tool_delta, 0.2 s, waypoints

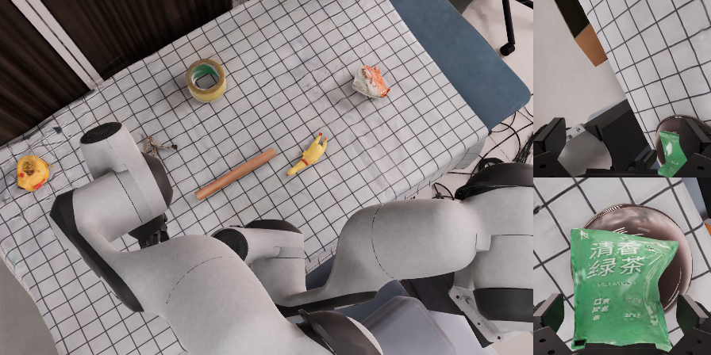R -69 1110 58, -1 100 0, 3 0 -100, 85. L -214 961 50, 15 81 -57, -2 57 82, 85. Camera 1184, 0 97 23, 100 0 0

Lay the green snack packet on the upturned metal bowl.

R505501439499502501501 L501500500500500500499
